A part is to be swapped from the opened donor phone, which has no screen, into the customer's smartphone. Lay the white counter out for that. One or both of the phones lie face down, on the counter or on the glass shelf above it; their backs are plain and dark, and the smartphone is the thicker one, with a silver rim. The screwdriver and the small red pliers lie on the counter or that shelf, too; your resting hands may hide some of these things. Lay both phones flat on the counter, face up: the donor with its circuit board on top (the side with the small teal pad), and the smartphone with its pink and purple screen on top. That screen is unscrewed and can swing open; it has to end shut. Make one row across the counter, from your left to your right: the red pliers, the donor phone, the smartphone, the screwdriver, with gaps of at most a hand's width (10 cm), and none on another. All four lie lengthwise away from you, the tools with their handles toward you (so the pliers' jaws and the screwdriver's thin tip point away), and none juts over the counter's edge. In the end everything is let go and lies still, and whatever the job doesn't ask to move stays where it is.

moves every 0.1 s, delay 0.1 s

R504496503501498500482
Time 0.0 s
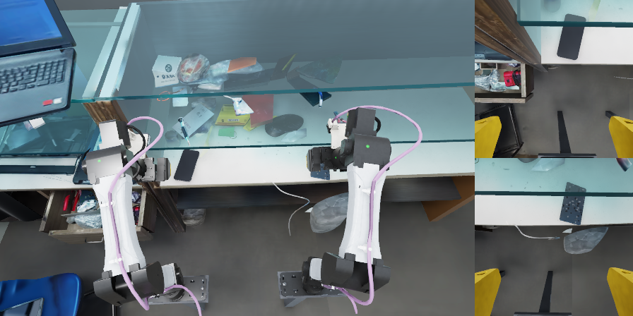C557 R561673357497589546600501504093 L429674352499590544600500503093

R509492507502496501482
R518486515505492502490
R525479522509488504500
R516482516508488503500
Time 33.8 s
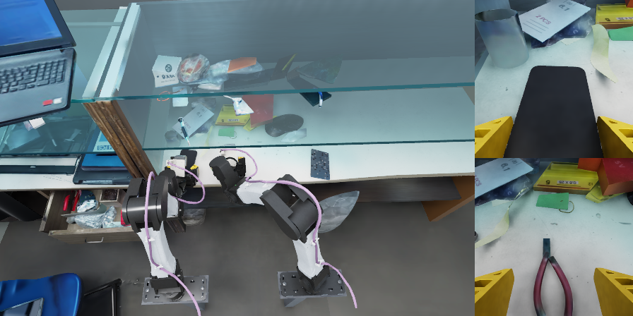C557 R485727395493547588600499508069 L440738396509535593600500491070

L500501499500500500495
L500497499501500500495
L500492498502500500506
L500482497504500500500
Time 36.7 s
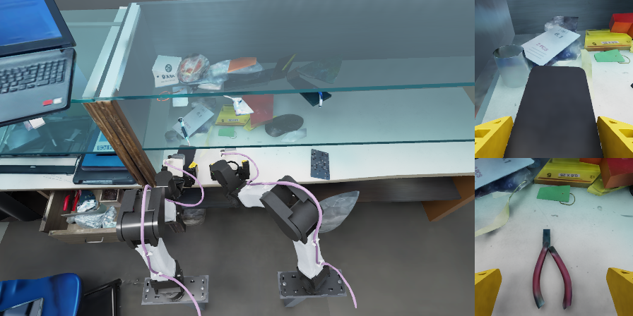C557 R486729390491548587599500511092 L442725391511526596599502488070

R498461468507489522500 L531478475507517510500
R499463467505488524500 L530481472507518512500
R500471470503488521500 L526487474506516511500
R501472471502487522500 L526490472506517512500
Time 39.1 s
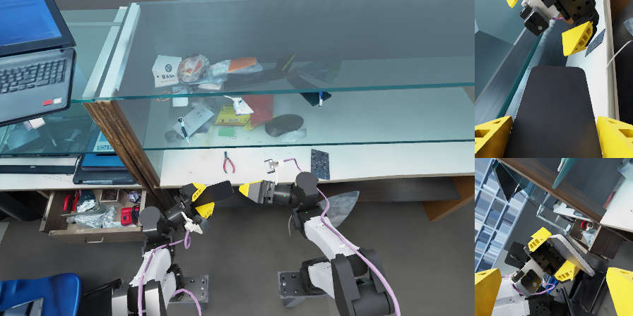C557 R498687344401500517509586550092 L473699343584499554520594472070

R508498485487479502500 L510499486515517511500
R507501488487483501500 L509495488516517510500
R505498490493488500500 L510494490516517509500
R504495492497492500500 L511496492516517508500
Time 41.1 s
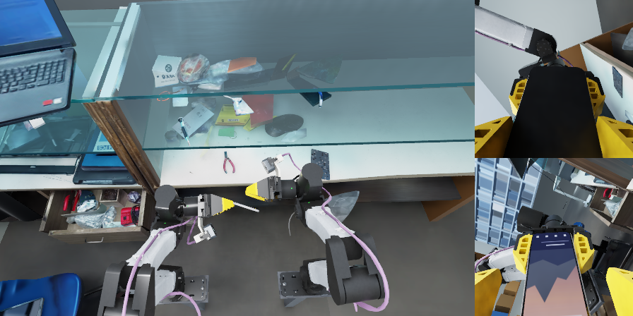C557 R501687341400500496498593537092 L492691332600500503499592538070

L504502510497499501500
L503502511496498501500
L503503511495498501500
L503503510495498501500
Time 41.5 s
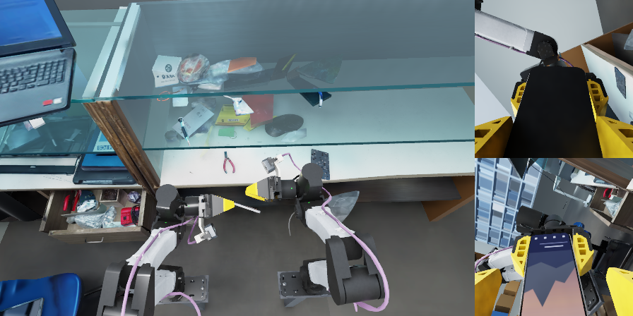C557 R501687341400500496498593537092 L492690332600500501500591540070

L502504509495498501500
L501505506494498501500
L501505503495499501500
L500503501496499501500
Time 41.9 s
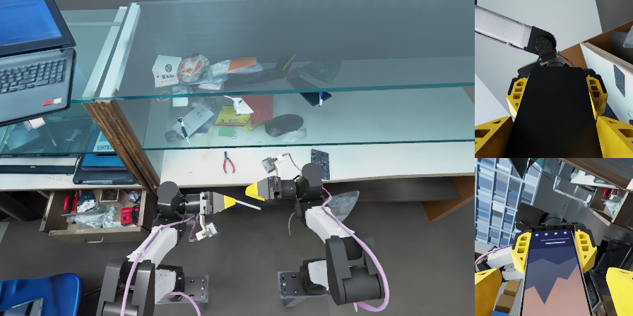C557 R501687341400500496498593537092 L493691334600500503499592538070

L500502501
hold
hold
L500498499
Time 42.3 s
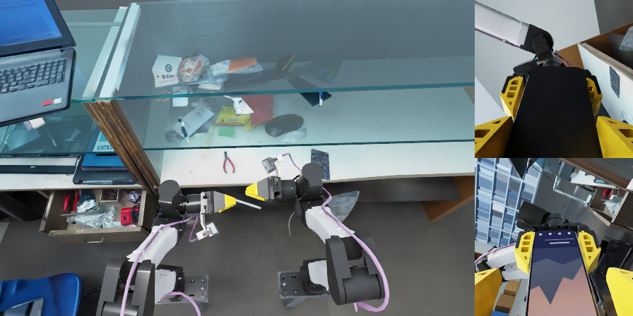C557 R501687341400500496498593537092 L493692334600501504498594535070

L500498499
L500498499
L500498499
L500498499
L500498499
L500498499
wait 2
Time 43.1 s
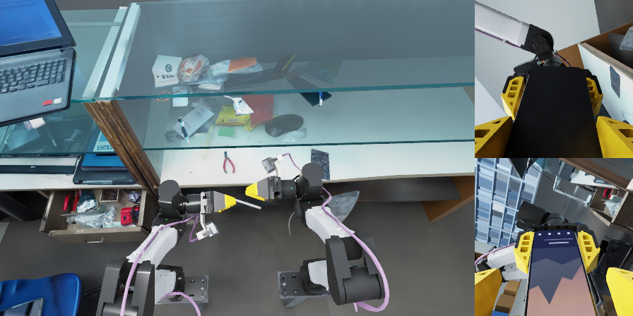C557 R501687341400500496498593537092 L493691334600501504498593536070

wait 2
R498504496
R497506492
R497507492
R496506491
R496505492
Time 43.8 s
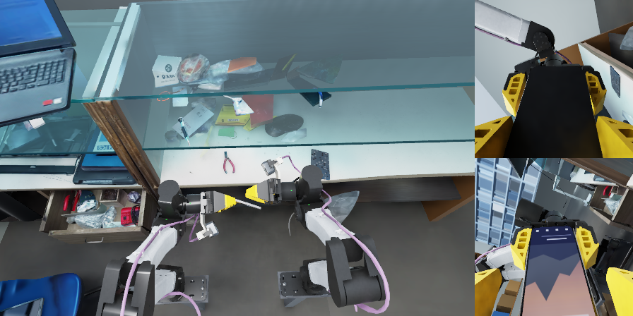C557 R501689339400500496499594535092 L493691334600501504498593536070

R496506492
R496506492
R496505493
R496504493503501500500
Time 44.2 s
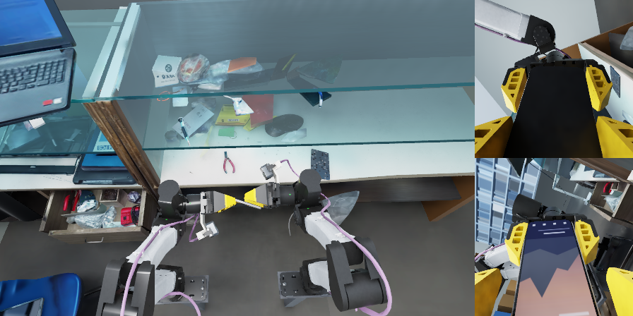C557 R499691336400500496499594533092 L493691334600501504498593536070

R497503495504501500500
R498502496504501500500
R498503498503501500500
R499503499
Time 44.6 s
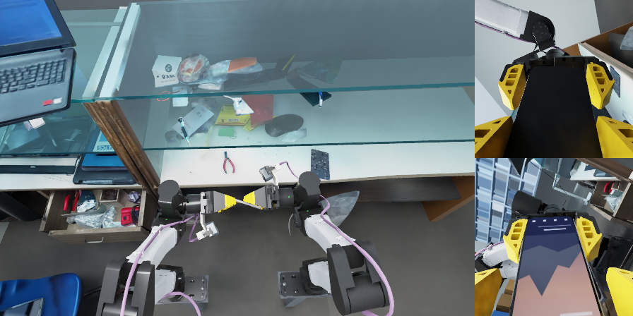C557 R499691335400500496499594535092 L493691334600501504498593536070

R499503499
R499503499
R499503499
R499502499
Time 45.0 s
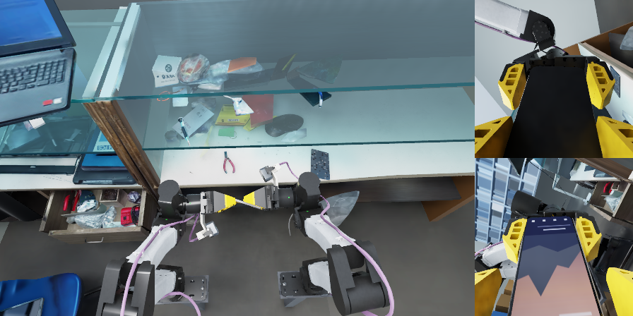C557 R499691335400500496499594535092 L493691334600501504498593536070

hold
hold
hold
R500500499501500500495
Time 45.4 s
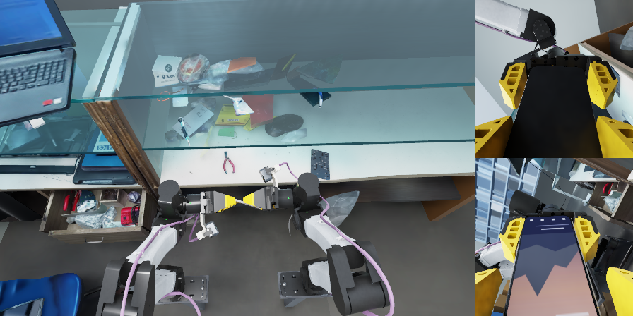C557 R499691335400500497499593536092 L493691334600501504498593536070

R500500499500500500495
R500500500500500500491
R500500500500500500491
R500500500500500500491
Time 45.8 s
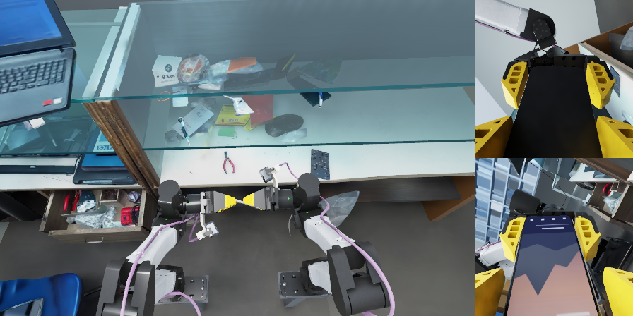C557 R499691335400500497499593537081 L493691334600501504498593536070

R500500500500500500491
R500500500500500500491
R500500500500500500491
R500501501499500500491
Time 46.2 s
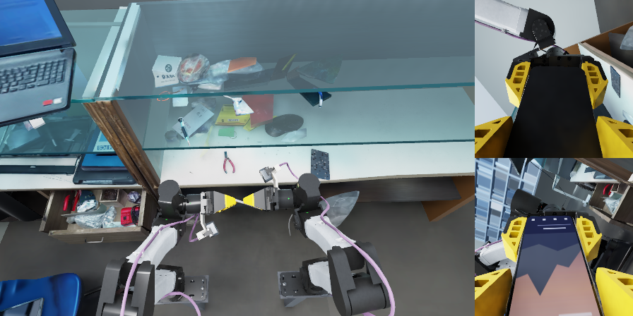C557 R499691335400500497499592538072 L493691334600501504498593536070

R500502501498500500491
R500502501498500500495
R500502501498500500495
R500502501498500500495
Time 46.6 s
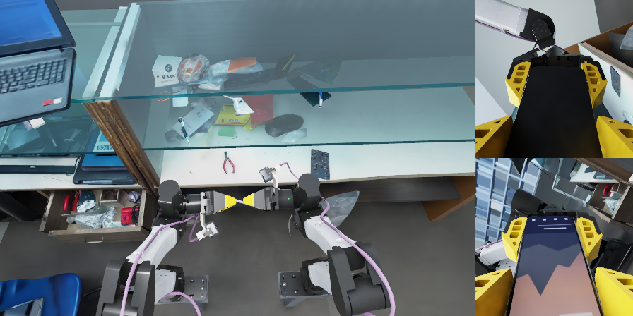C557 R499691335400500497499592538071 L493691334600501504498593536070

R500502501498500500506
hold
hold
hold
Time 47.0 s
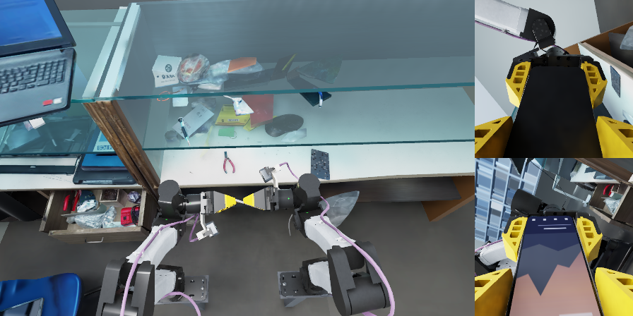C557 R499691335400500497499592538071 L493691334600501504498593536070

hold
hold
hold
L500500500500500499523
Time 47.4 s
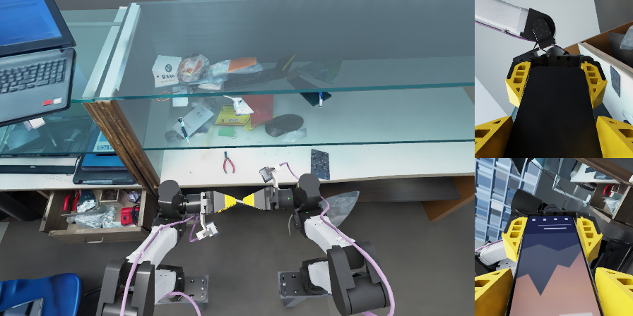C557 R499691335400500497499592538071 L493691334600501504498593536070

L500500500500500499523
L500501500499500500514
L500505500497500500500
L500507500496501501500
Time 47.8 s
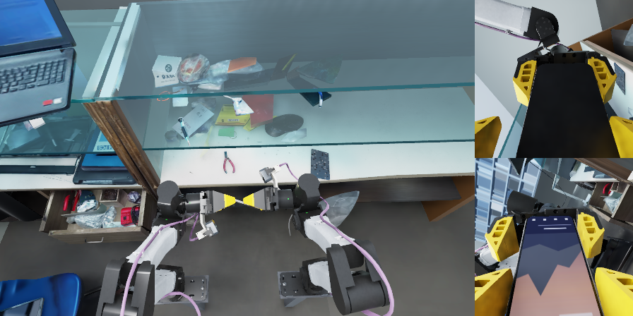C557 R499692335400500497499593537071 L493689334600500504499592540092

L500506499496501501500
L500505499496500501500
L500505499
L500503499
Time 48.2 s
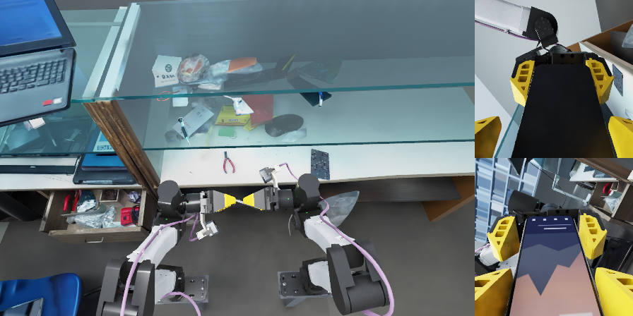C557 R499692335400500497499593536071 L493690335600500504498593537092

L500502499
hold
hold
hold
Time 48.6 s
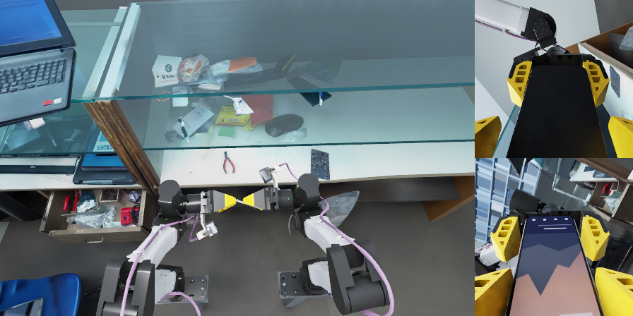C557 R499692335400500497499593536071 L493691335600501504498594535092

hold
hold
hold
R502501504502502500500 L498502495
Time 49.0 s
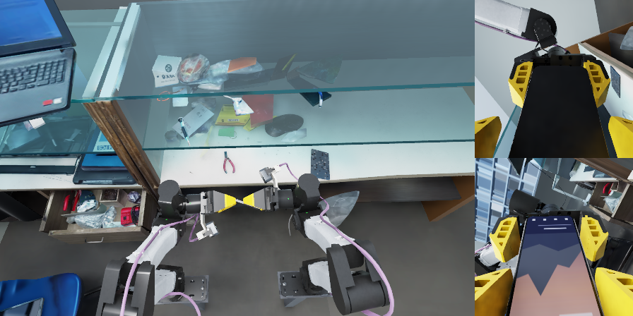C557 R499692335400500497499593536071 L493691334600501504498593536092

R504503507504505500500 L496504490
R508507516508511499500 L495507485
R512512522512517499500 L494510484
R517515528515522498500 L495510488
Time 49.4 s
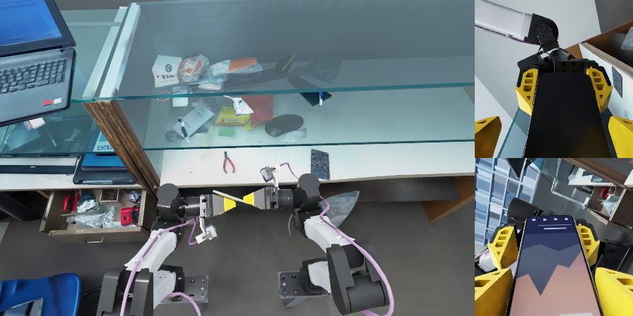C557 R500692338400500504502592539071 L492691331600500504498592538092

R519516530517523497500 L496508493
R520512532520523495500 L497506497
R521510533522523494500 L497505498
R522512532522524492500 L497505498
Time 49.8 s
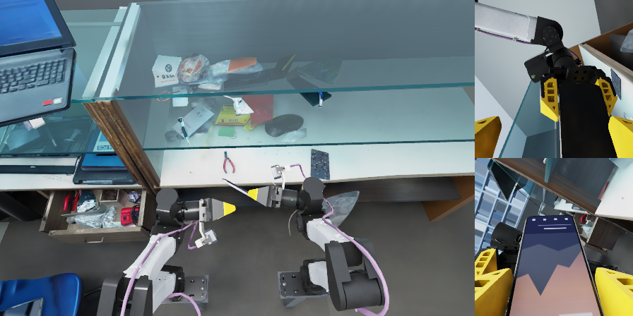C557 R505697347404502526515587548071 L492692329600501504498593538092

R524514533520524491500 L497505498
R526516533519524489500 L498504499
R528516534519525487500 L499502499
R528515533518525485500
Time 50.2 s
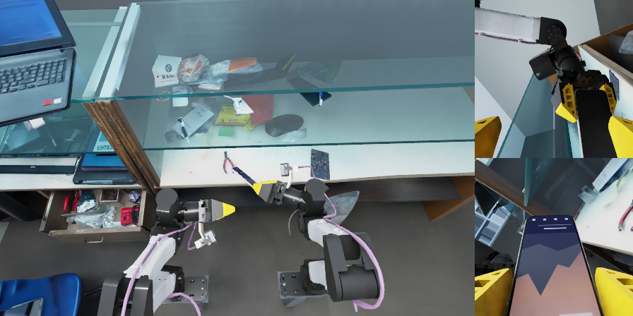C557 R511703356413505548533579552071 L492693329600501504498593537092

R529514533518524484500
R530512534517524483500
R532512534516524482500
R532506535517523482500
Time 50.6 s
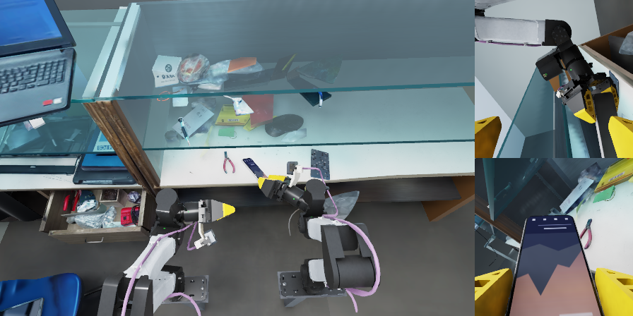C557 R518710366427512567555568548071 L492693329600501503498593536092

R532500537518523481500
R533498538518523480500
R533494539518523479500
R532492540518522478500
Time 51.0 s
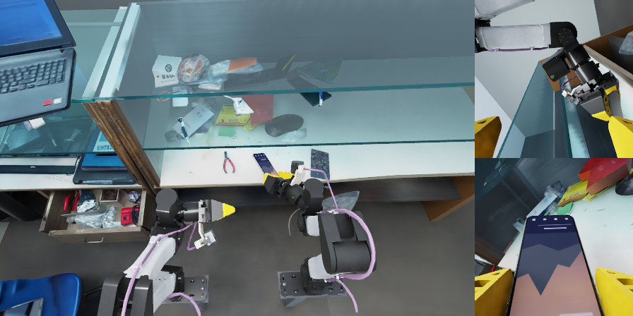C557 R526717374446519582575554537071 L492693329600501503498593536092

R531492540516521477500
R530492539515521477500
R527491537514520476500
R525491536513520476500
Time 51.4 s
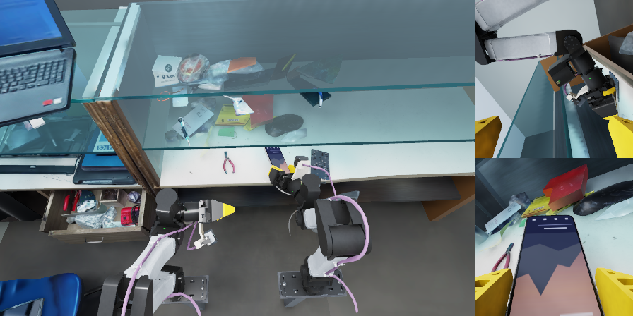C557 R534721383465524591589538525071 L492693329600501503498593536092

R526491535513521476500
R524491534512520477500
R522491532511519478500
R516491527510514482500
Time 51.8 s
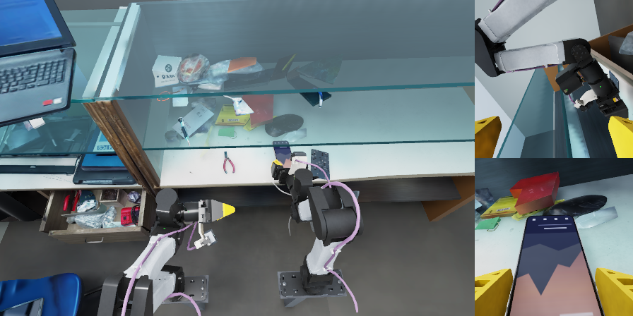C557 R540726392487527595598516509071 L492693329600501503498593536092

R511492524509510486500
R506495518507506490500
R502497515506503494500
R499499512504500496500
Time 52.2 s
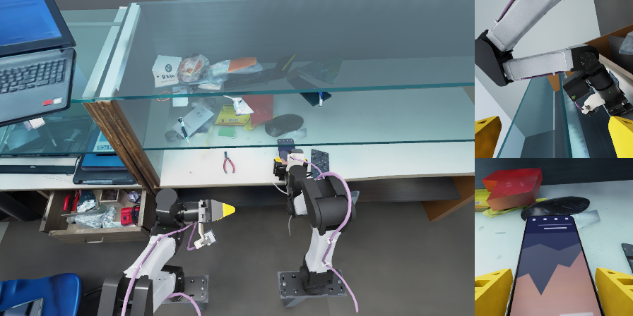C557 R543730397500529596600503499071 L492693329600501503498593536092

R498500510503499498500
R498496509505499498500
R497498508503498498500
R497500507502498498500
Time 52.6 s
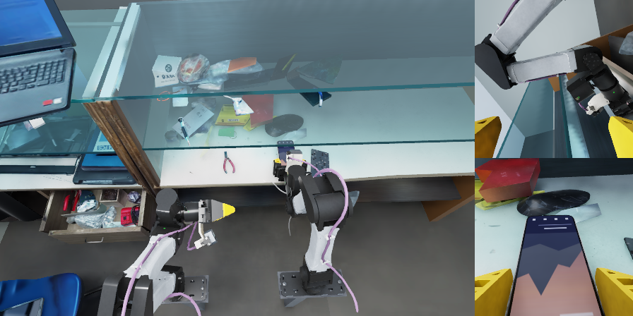C557 R543734397501531595600501499071 L492693329600501503498593536092

R496500507502498499500 L500500501
R496501506502498499500 L500500501
R496503505501497499500 L500500500
R495503505500497499500
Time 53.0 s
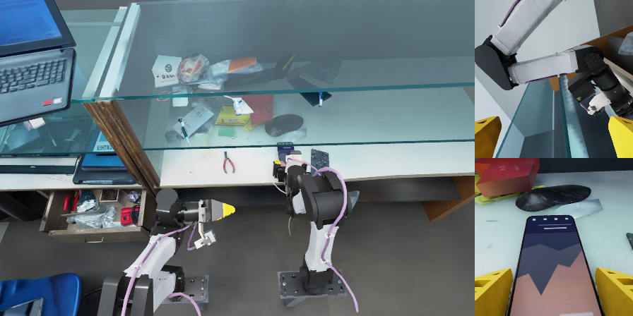C557 R543735397501533594600501499071 L492693329600501503498593536092

R494503504500496499500
R494504504500496499500
R495502505501497499500
R495500505501497499500
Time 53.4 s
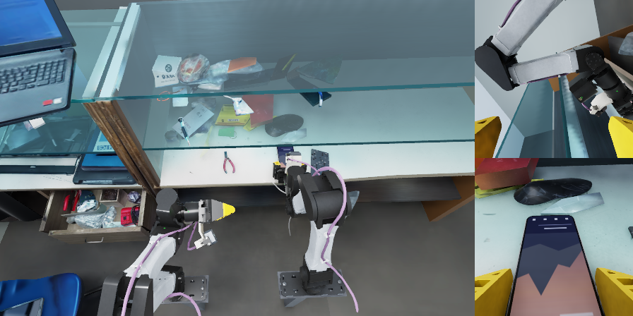C557 R543737396501535594600501499071 L492693329600501503498593536092

R495499505502497499500
R495499505502497499500
R495499505501497499500
R495499505502497499500
R495499504501497500500
R495499503501497500500
R496498502
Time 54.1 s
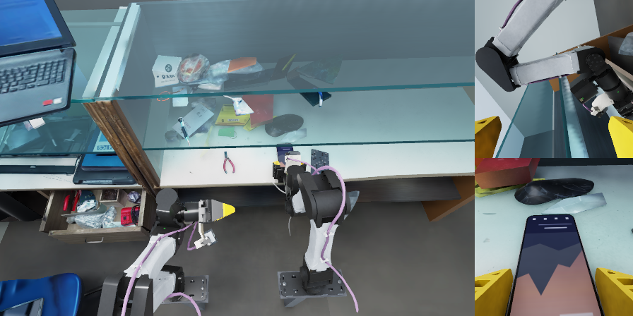C557 R543737397500535594600500500071 L492693329600501503498593536092

R497498502
R499498501
R499498501
R500498501
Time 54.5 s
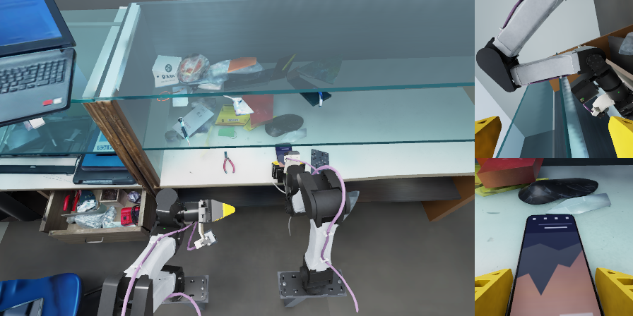C557 R542737397498535594600500502071 L492693329600501503498593536092

R500498501
R501498501
R500498501
R500498501
R500498501
R501498500
R501498500
R501498500
R501498500
R501498500
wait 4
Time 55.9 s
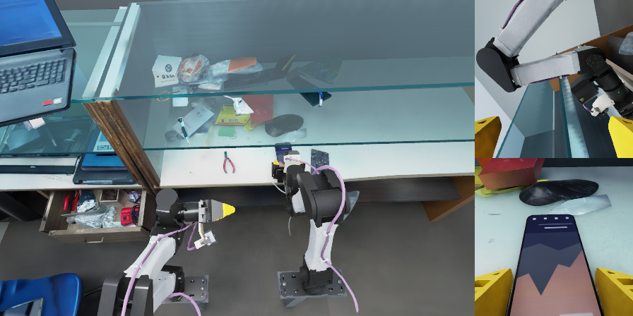C557 R542737398498535594600500502071 L492693329600501503498593536092

hold
R501500500500500500522
R501500500500500500522
R500501499500500500514
R499502499
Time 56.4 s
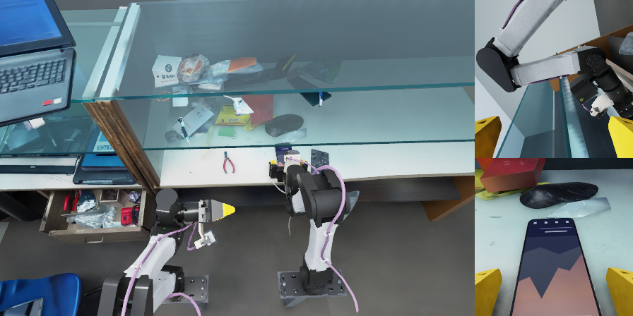C557 R542736398498533594600500502091 L492693329600501503498593536092

R500503499
R501504498
R501499498
R500495497500500500500
R500485496502500500500
R500475494504500500500
R501470488505501500500
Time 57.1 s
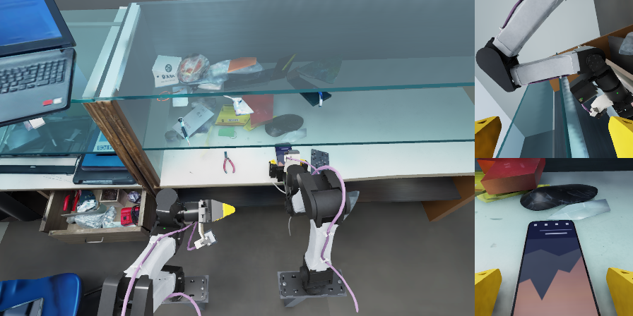C557 R542734398498532595600500502091 L492693329600501503498593536092

R502472481503501499500
R506484472
R509492468496502499500
R521497468491502500500
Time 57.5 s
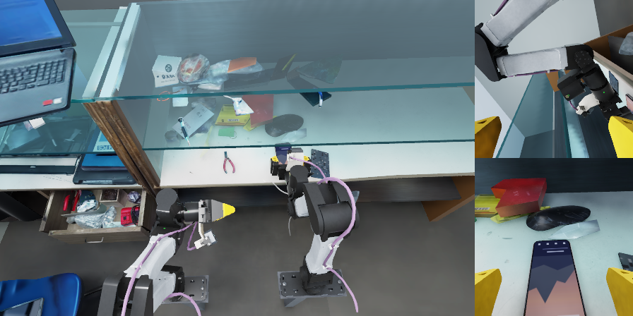C557 R542723393498524597600501502091 L492693329600501503498593536092

R532499471487503500500
R528503479487502500500
R529511482485502500500
R529520483481501501500
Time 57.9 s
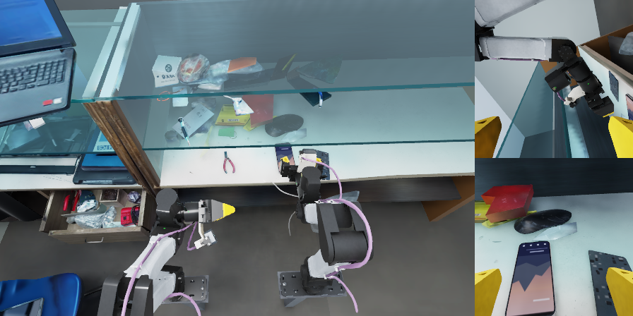C557 R551718388502527596600502497091 L492693329600501503498593536092

R537516485481503501500
R536512490484504501500
R528511495487502501500
R521517496487501501500
